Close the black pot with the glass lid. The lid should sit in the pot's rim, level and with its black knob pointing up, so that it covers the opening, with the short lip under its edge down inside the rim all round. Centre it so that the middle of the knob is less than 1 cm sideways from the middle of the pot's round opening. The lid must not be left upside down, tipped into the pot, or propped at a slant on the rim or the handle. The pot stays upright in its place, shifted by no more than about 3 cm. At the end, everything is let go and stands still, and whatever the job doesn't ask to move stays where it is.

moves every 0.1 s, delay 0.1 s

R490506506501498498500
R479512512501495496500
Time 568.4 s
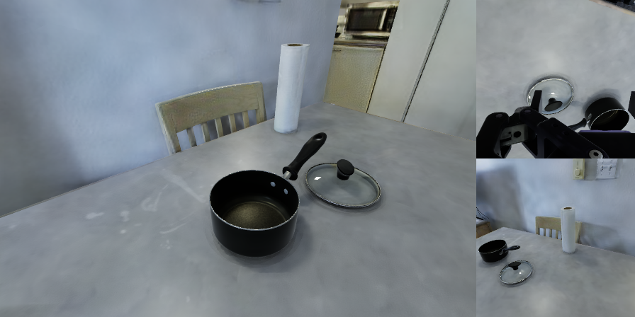C531 R620506330468595498447480418088e685430221

R468518519502494495500
R462522524502493494500
R460524526501494493500
R460523528501495493500
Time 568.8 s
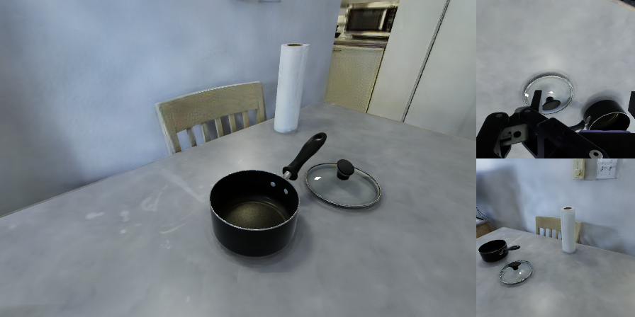C531 R611512334472596497452484414088e682424230

R460521530501496494500
R460521531501496494500
R460521531501496494500
R459522531501495494500
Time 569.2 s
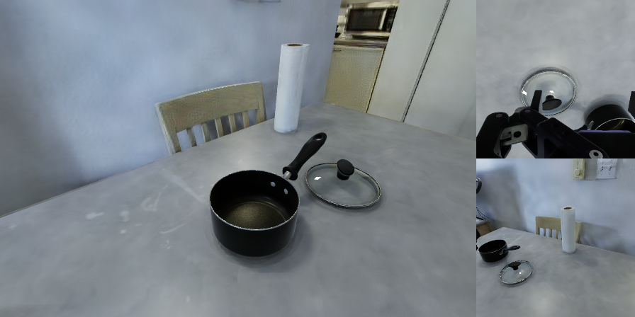C531 R600519339477597497456487411088e673418243

R459523531501495495500
R459525531501495495500
R460526531501494495500
R461527532501494495500
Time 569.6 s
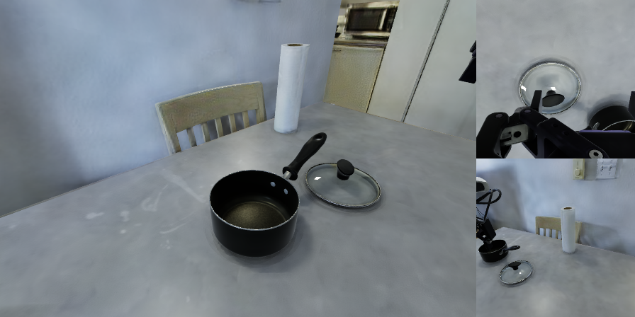C531 R589526345482598497459490409088e660414255

R461528532502494495500
R461530532502494495500
R461530531502494495500
R462532529502494495500
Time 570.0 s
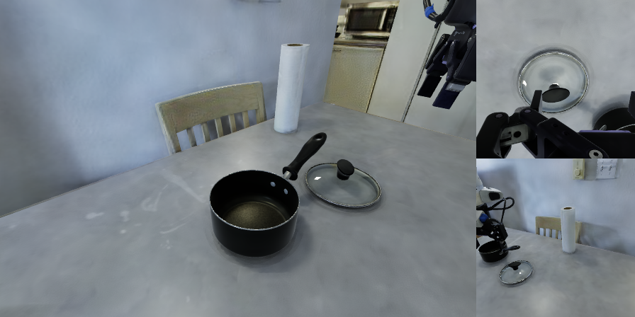C531 R580534351486599497463492407088e647414264

R463534529502494495500
R463535528502494495500
R466538527502494495500
R467540526502494495500
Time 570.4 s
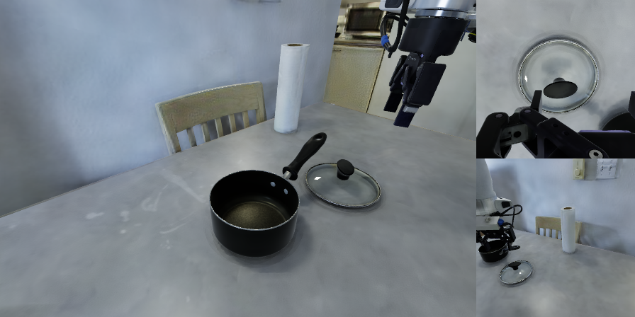C531 R570545356493600498468496405088e630417273

R470539524502494496500
R476530520502495498500
R481526517502496498500
R485522514501496499500
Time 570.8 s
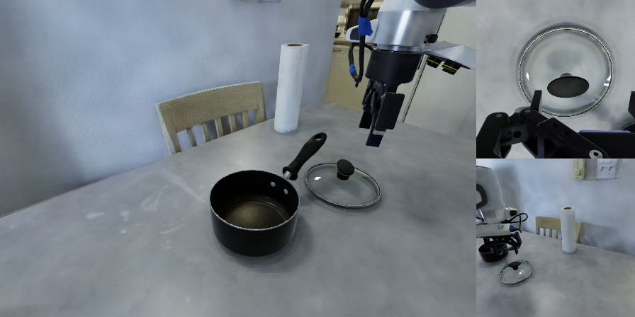C531 R565555360497600499472498404088e618422278

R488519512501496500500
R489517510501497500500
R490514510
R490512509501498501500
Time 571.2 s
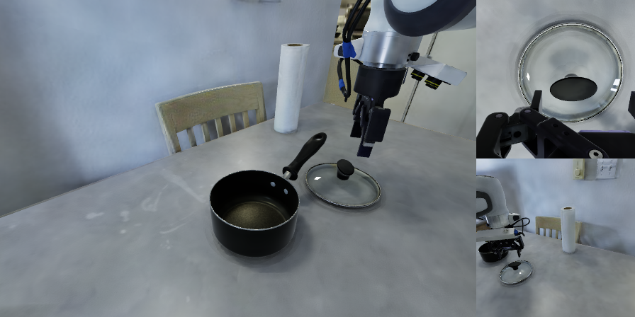C531 R563561361500600499475499403088e613425281

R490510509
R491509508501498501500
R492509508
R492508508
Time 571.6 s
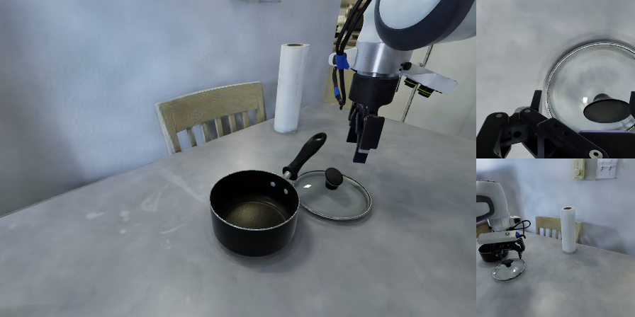C531 R562565362501600499476499403088e610428282

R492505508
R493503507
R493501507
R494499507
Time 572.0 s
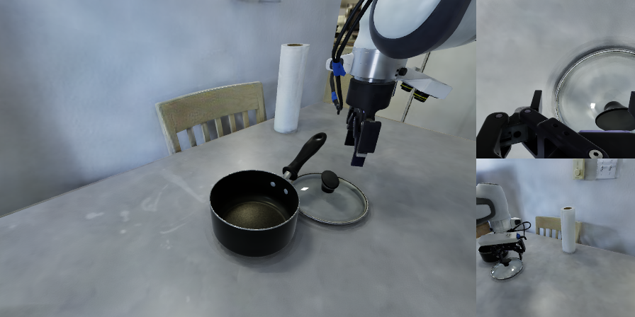C531 R562566362502600499476500403088e609429283

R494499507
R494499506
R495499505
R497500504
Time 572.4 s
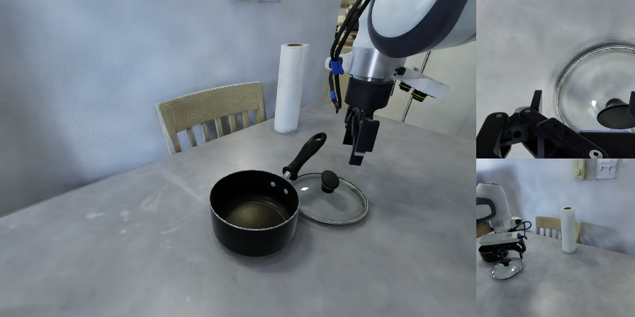C531 R561566363500600500477500403088e609429283

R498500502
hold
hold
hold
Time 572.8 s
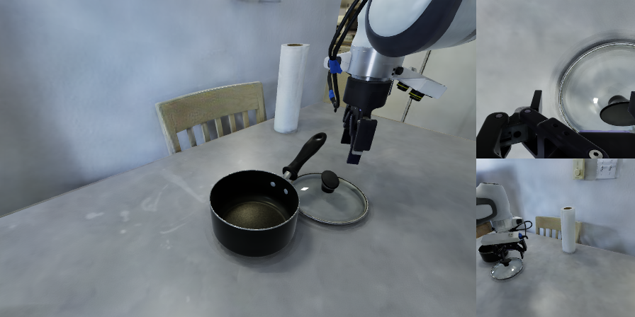C531 R560566364500600500477500403088e609429284

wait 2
R496501488502500506500
R491502477504500512500
R487504467505500517500
R489503459505500520500
R489502463505500521500
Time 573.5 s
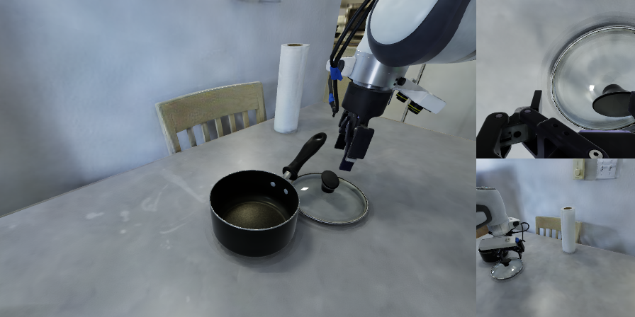C531 R554569359484599504476500403088e610429284

R490501470505500521500
R493503481504500514500
R495504490503499507500
R494505496
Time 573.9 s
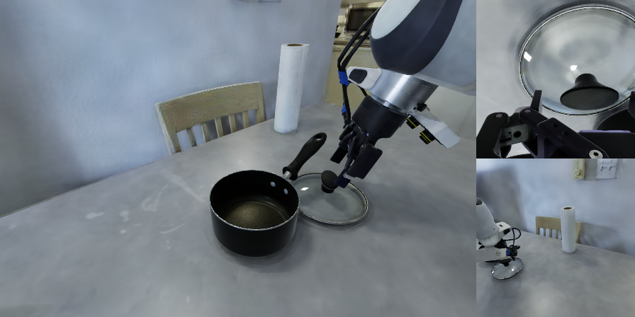C531 R549572353467594508475499403088e612428285

R495505497
R494508499
R494509501
R495509502
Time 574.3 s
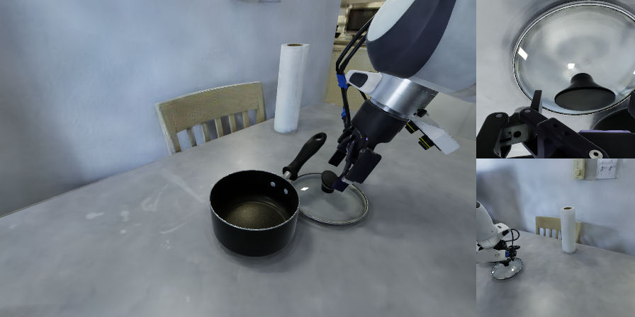C531 R548573352467594508476500403088e612428286

R495510503
R495510503
R495508503
R496506502
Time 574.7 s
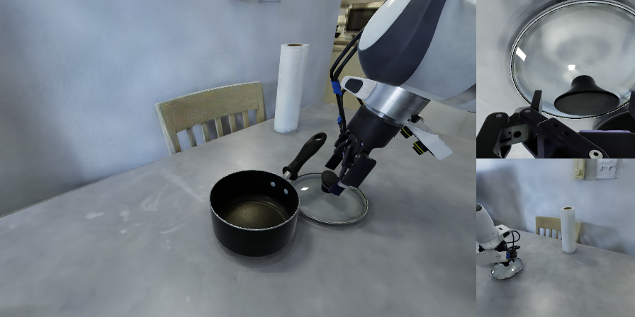C531 R547576352467594508476500403088e610430288

R497503502
R498501501
hold
hold
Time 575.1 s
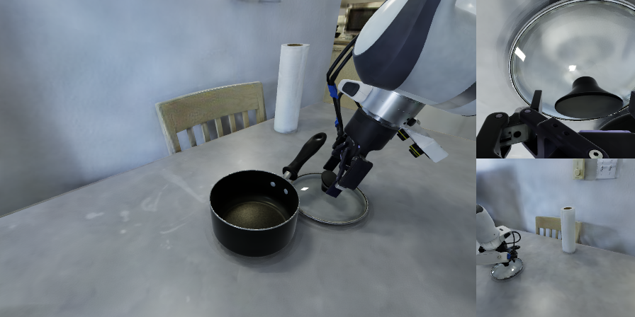C531 R546577352467594508476500403088e609431289

hold
hold
hold
hold
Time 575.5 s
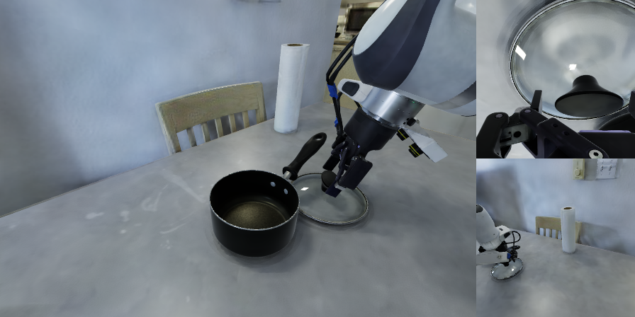C531 R546577353467594509476500403088e609431289

R500500500500500500460
R500500500500500500460
R500500500500500500460
R500500500500500500460
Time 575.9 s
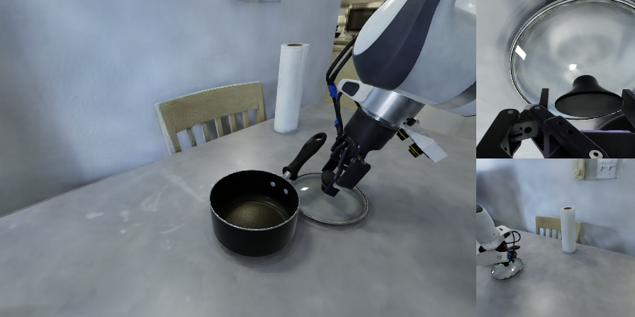C531 R546577353467594509476500403071e609431289

R500500500500500500460
R500500500500500500460
R500500500500500500460
hold
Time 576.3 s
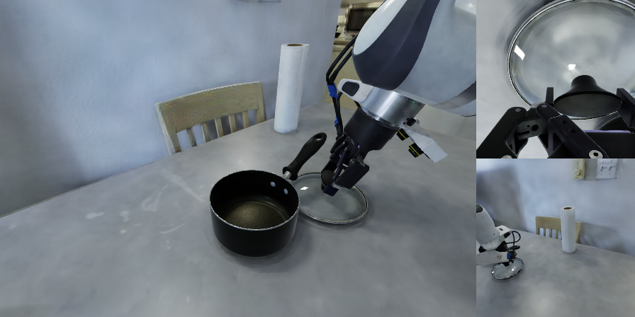C531 R546577352467594509476500403066e610431288

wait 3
R505493494
R510486488
R519472477
R527458466
R530441456500500499490
R530428449
R523440456
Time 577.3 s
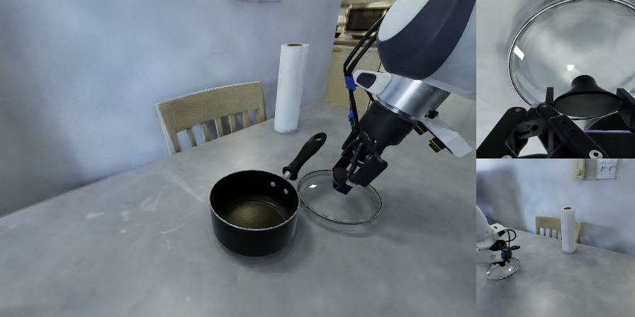C531 R551568347468594510477502403066e617424281

R512438454497501499490
R502437454496501498490
R488446462496501498490
R477454469497502499490
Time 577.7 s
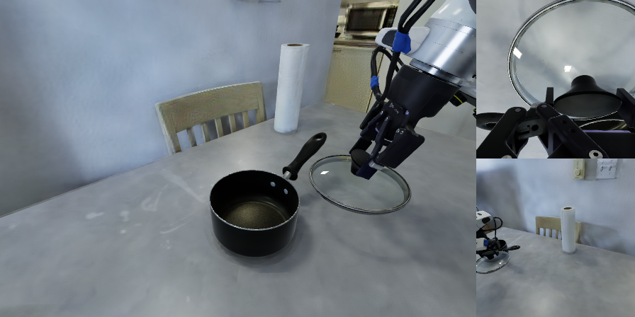C531 R550552337469595509478502402066e627417269

R470465476498502498490
R478478483498502498490
R472486490498502498490
R467490495497502498490
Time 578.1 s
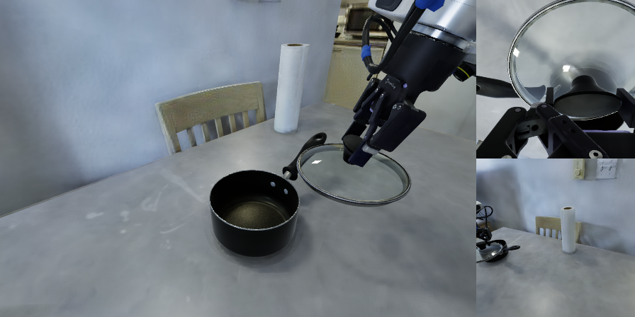C531 R543545332469595509478502403066e631415265

R459493498497502497490
R465496499498502497490
R462499501498502497490
R460502502498502496490
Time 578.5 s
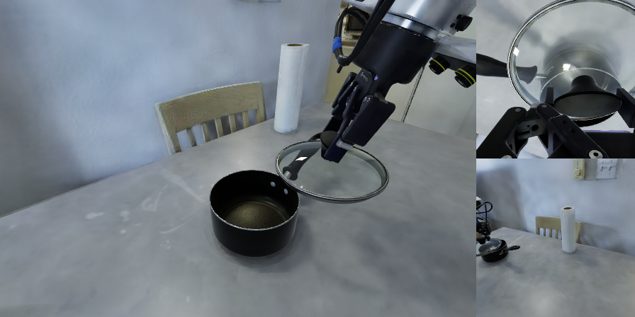C531 R531543331470595508477501403066e626417267

R457502503498501496490
R464502503498501497490
R467503503498501497490
R473503503499502497490
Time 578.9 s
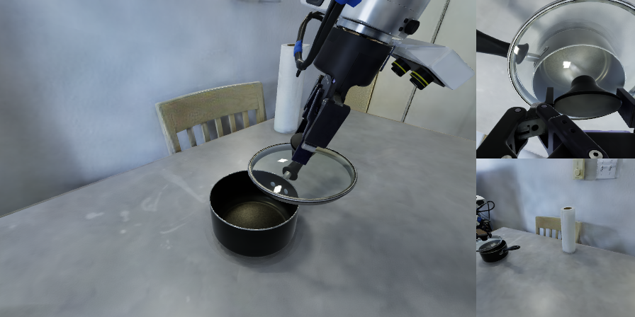C531 R521544332470595507478500403066e620419271

R476502502499502496490
R479501501499502496490
R483500500499502497490
R486499501499502497490
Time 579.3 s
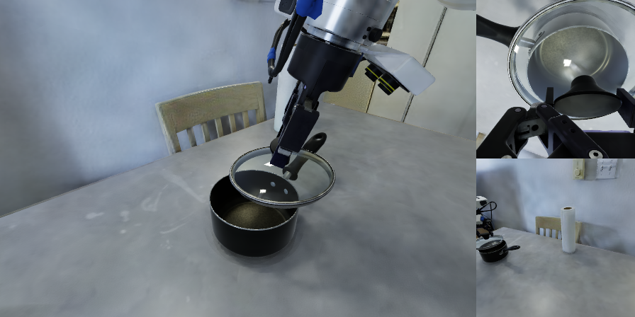C531 R513546332471596506477499403066e614423274

R490499501500502497490
R491498501500502497490
R492498501500501497490
R492498500500501497490
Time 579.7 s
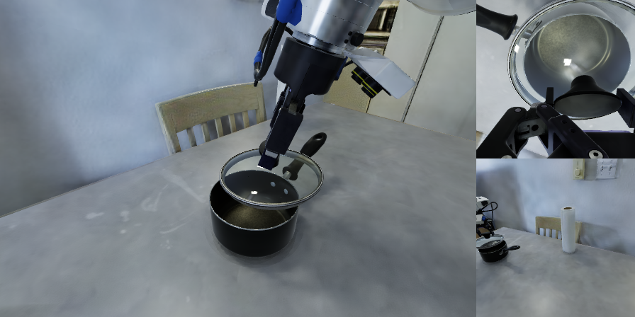C531 R510547332471596506477499403066e612424275

R494497500500501496490
R497497500500502496490
R500496500500502497490
R502496500500502497490
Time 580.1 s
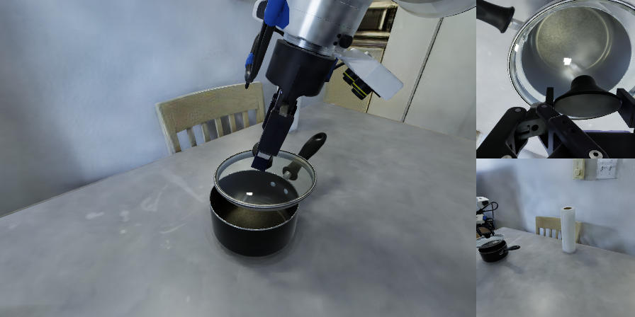C531 R508547332472596506478499403066e610425276

R503495500500502497490
R503495500500502497490
R503495501
R502496500
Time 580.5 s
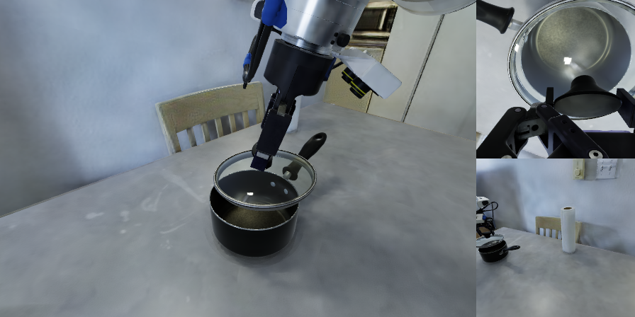C531 R508547332473596506477499403066e610425276

R502497500
R502498499
R502498499
R502498499
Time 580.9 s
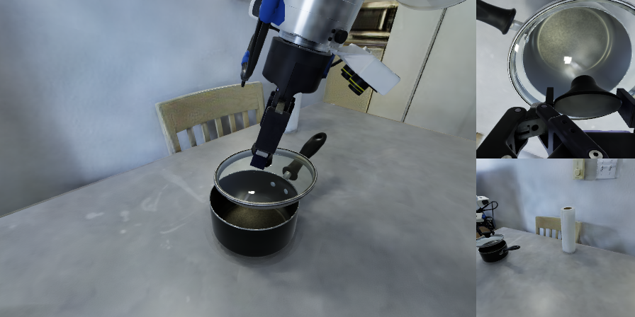C531 R508546333474596506476500403066e610425275

R502498499
R502498499
R502499499
R502500499
R502501499
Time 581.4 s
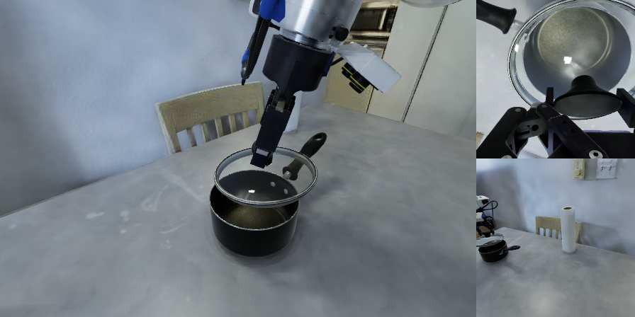C531 R508546333474596506476500403066e610425275

R502501499
R502501499
R499514500
R496524500
R494526501
R490529503
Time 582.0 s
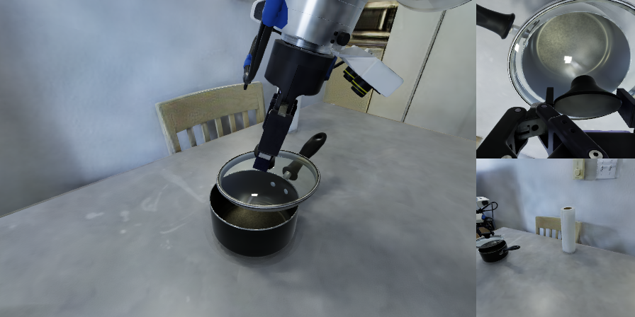C531 R509549332476597506476499403066e609426276

R488529504
R488523504
R486518505
R483513506
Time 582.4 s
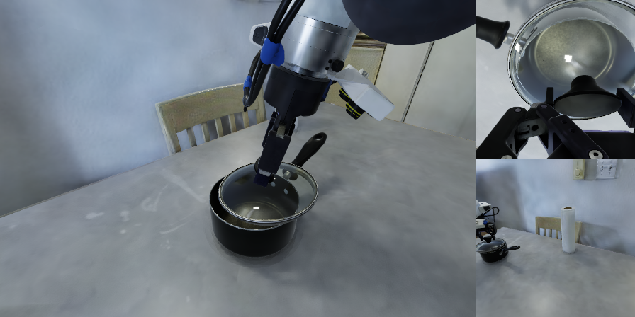C531 R509555332476597506476500403066e606428277

R480510507502500503490
R477508508502500503490
R478507507502500503490
R481509507502500505490
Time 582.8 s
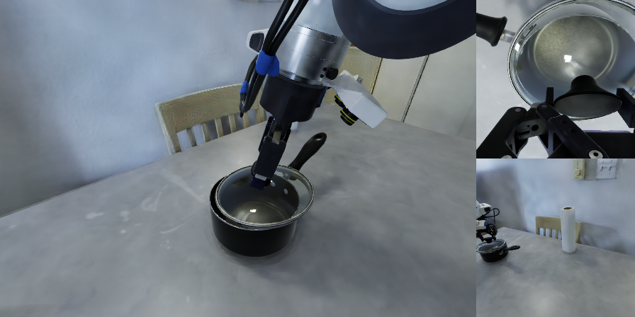C531 R507556332476597506476500403066e605429278

R484511507502500507490
R488514506502500508490
R491515504501500508490
R494513503501500507490
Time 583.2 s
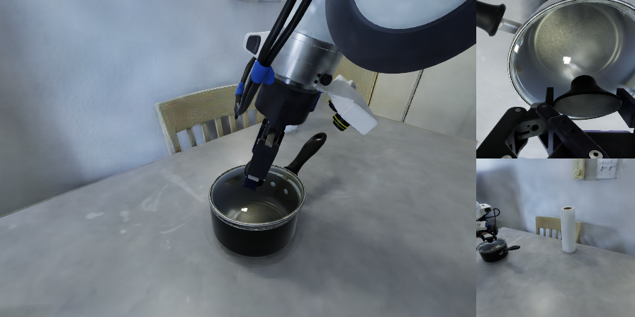C531 R504557333471595508476501403066e604430278

R495511502500500505490
R495510501500499503490
R496509501
R496509501
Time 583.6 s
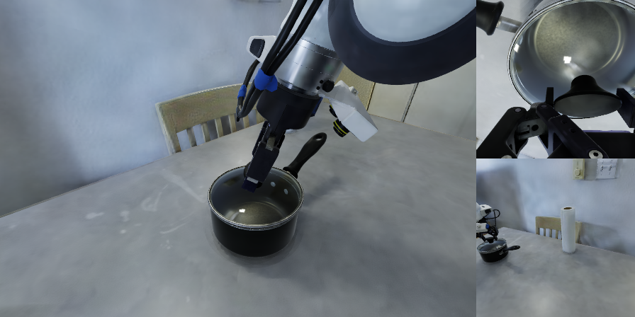C531 R504558333469595509475501403066e604430279

R496509501
R496509501
R497507502
R498504501
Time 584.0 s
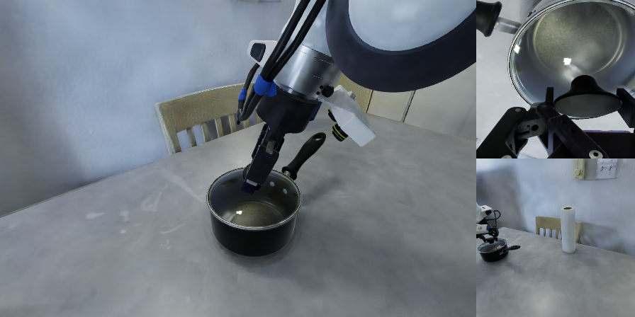C531 R504559334468594509476501403066e603431280

R498504500
R498504500
R498504500
R498504500
R499503500
R499503500
R499503500
R499503500
R499503500
R499503500
R499503500500500500516
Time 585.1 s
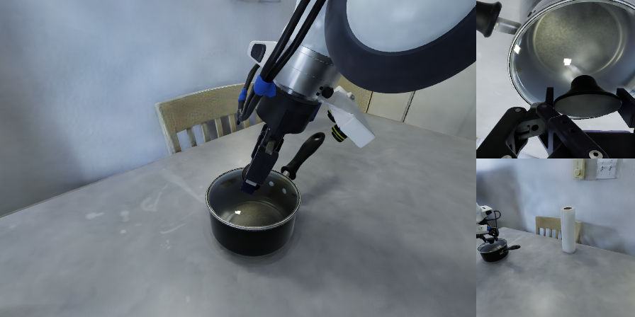C531 R503559334467594509476501403066e603431280

R499503500500500500516
R499503500500500500516
R499501501500500500509
R498496502
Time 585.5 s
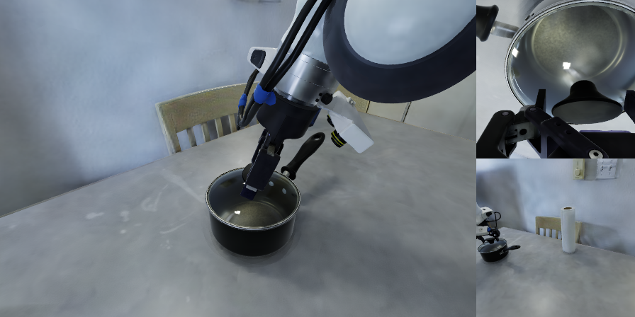C531 R504562333468594508476500403082e603432281

R498492502
R499492501
R501494500
R503496499
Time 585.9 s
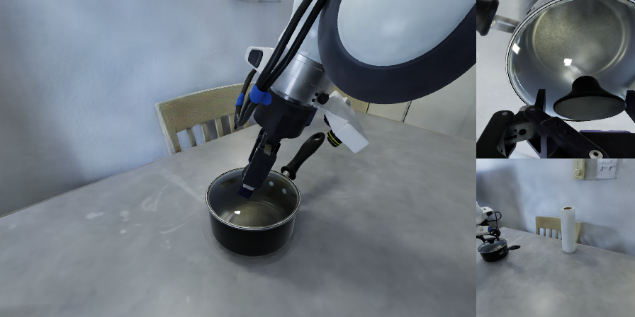C531 R502561334467594509476501403082e602432281

R504497498
R504498498
R507490497499500499507
R511482496499500499507
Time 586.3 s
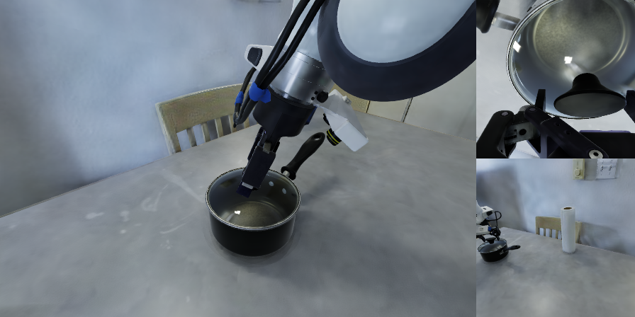C531 R502560334466594509476501403083e603431280

R517465495499500499505
R522452493
R528440490
R532433488
